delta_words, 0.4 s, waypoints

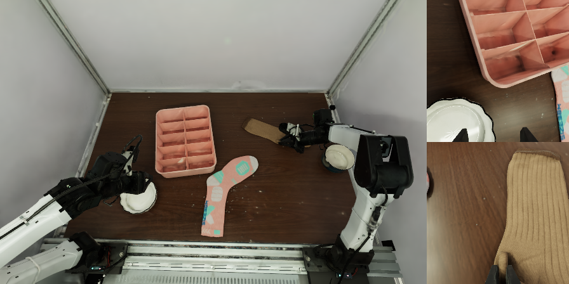R 279 801 437, -71 67 23, 32 1 95, 10. L -254 679 236, 33 83 46, 94 -27 -18, 46. Camera 820, -2 88 48, 100 2 0

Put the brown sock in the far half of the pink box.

R right 1 up 89 near 1 tipnear 1 cw 1 tipright 1 close 10 L right 0 open 1
